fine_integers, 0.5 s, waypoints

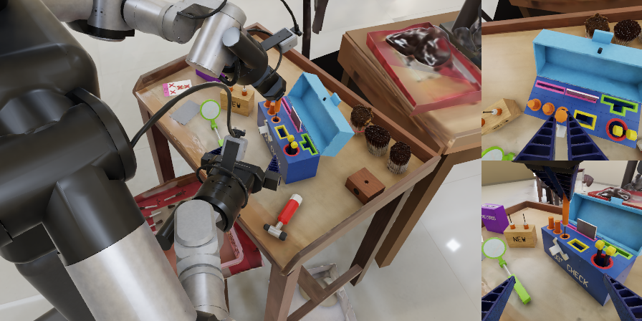R 366 -87 129, 83 50 -23, 52 -86 0, 103. L 500 -23 181, 63 0 -78, -7 -100 -5, 14. Camera -23 -537 853, 39 48 -79, 78 -63 0
36645,-8658,12894,-21465,-5945,-17025,10340,50023,-2288,18061,-29393,1220,-10359,1356

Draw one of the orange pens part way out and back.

36723,-8714,12808,-21580,-5823,-16960,10340,49962,-1726,15461,-29969,844,-10583,0
